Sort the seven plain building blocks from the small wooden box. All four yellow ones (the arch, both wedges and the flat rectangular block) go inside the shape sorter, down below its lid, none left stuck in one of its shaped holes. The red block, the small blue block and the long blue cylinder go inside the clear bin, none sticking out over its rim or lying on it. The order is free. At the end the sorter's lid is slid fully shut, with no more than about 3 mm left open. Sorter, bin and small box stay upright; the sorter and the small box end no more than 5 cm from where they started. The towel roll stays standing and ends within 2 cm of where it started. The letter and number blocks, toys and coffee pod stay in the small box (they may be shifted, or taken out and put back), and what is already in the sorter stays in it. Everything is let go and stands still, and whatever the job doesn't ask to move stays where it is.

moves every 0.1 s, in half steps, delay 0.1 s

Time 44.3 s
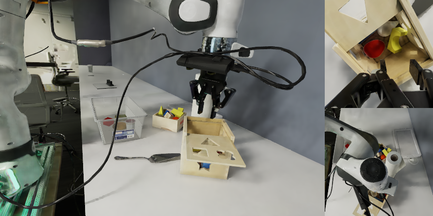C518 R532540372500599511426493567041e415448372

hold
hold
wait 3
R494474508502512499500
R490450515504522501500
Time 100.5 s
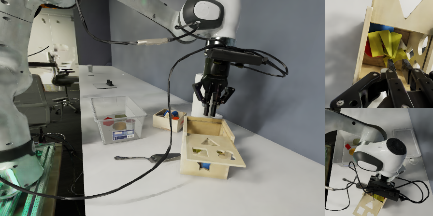C518 R535540373492598483401490490018e422452375

R500498500498502507500
hold
R506498500
R507500502
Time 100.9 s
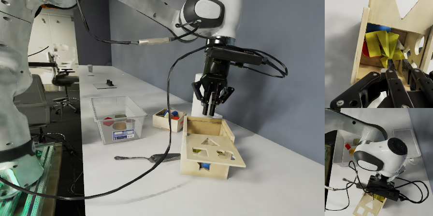C518 R534540373490598482401488491018e422453375

R507502502
R504502501
hold
hold
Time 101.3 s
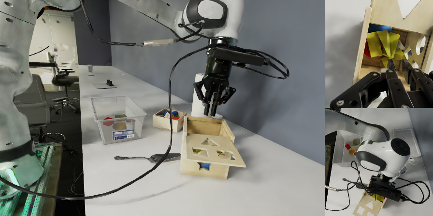C518 R535540373489598482401487491018e424454375

hold
R498498499
R498498499
R498498499
R492494471
R486488444
R479484419
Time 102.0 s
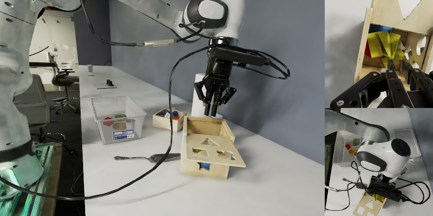C518 R535540372489598482401487492018e424454375

R473480404
R467480399
R463480400499498498500
R462484403496502495500
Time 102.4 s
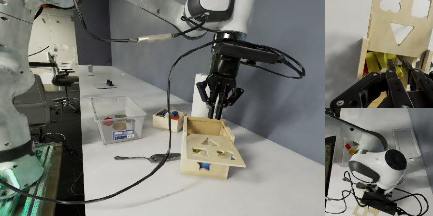C518 R534537357488598483401487494018e422452371

R462486405493504491500
R466492404491508490500
R468496401488508489500
R471502400488510487500
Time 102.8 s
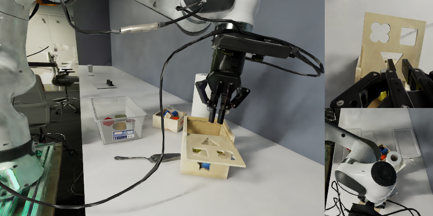C518 R530535343489598481401489500018e419450368

R473508399486512487500
R474518401486514487500
R477526405486514487500
R481524435488510489500
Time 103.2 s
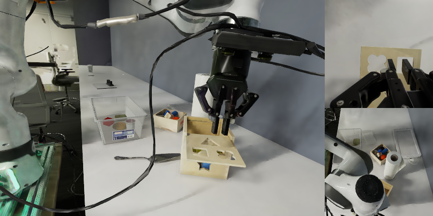C518 R528536328492597477400493507018e417449365

R483532447490510488500
R485536456491508490500
R486538458491508490500
R487530468491506492500
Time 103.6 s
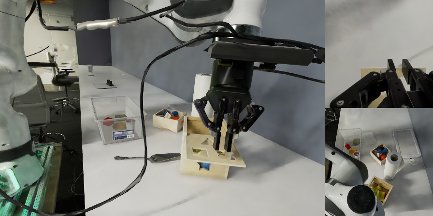C518 R527540321494597476401496511018e417449364

R490530478494504493500
R492530488495502495500
R495532491495500495500
R498532492495500495500
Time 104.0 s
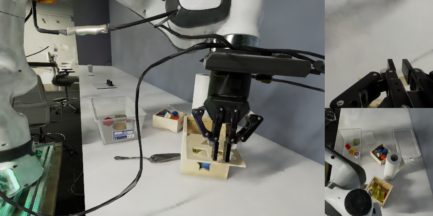C518 R526545319494597475401497513018e417449364

R498530492495500495500
R498530492495500495500
R498528492495500495500
R498528492495500495500
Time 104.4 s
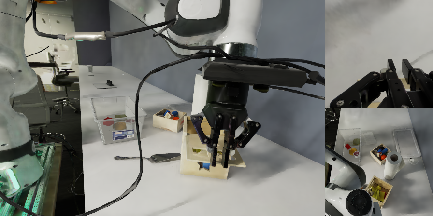C518 R526548319494597475401498513018e418449364

R498522492495500495500
R497516490495500495500
R497510490495500495500
R497506490495500495500
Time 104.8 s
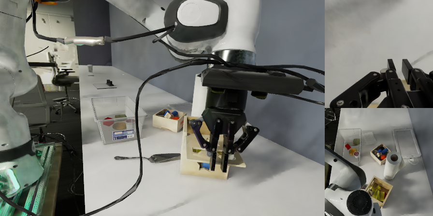C518 R526550319495597475401498513018e418450364

R497506490495500495500
R497506490495500495500
R496506493495500497500
R495502497
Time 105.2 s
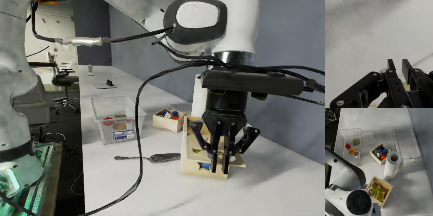C518 R526551318496596474401499513018e418450364

R496498501
R497496503
R497494503
R497494503
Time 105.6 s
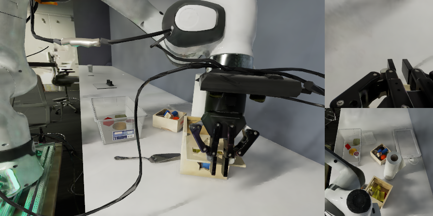C518 R526551318496596473401500513018e418449364

R498496501
hold
hold
hold
